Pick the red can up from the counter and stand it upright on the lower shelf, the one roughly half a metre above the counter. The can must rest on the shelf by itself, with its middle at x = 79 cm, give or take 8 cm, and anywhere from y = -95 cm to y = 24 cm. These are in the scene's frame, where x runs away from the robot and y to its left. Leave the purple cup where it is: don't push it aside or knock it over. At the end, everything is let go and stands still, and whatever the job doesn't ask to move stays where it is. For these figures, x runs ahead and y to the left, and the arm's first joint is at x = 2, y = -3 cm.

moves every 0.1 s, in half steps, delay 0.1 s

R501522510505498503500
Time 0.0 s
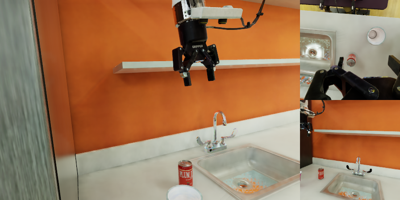C508 R537513375513599497414509450088e609443289

R500546519509498508500
R502570530516496513500
R506586535518496516500
R512590536520494518500
R516562523516494513500
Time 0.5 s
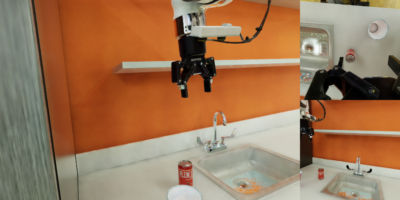C508 R536524380507600503414508450088e610443288

R515558521517494514500
R512560525519494515500
R511572531522494517500
R514560523517494514500
R514564526517494514500
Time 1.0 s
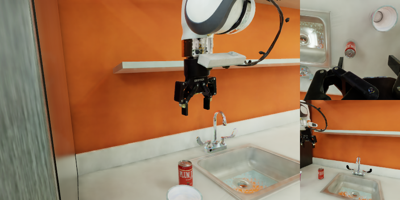C508 R536537386498599513414505449088e611443287

R514566530519492515500
R512574536522492517500
R512562529517494514500
R511568531516494513500
R508572536517494514500
